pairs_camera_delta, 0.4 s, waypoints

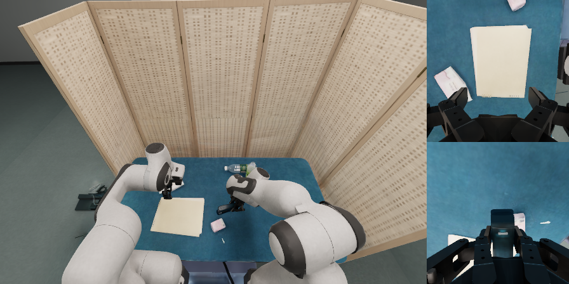R 111 374 1039, -38 71 59, 26 70 -66, 28. L -211 243 913, 3 68 74, -7 73 -67, 84. Camera 1144, -2 -69 -73

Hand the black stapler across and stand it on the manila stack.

R: position x=-83 y=-25 z=-5 rotation rx=-0.2 ry=+9.4 rz=+10.7 grip=-28 | L: position x=+103 y=+32 z=+40 rotation rx=-1.1 ry=+5.1 rz=-9.0 grip=-19
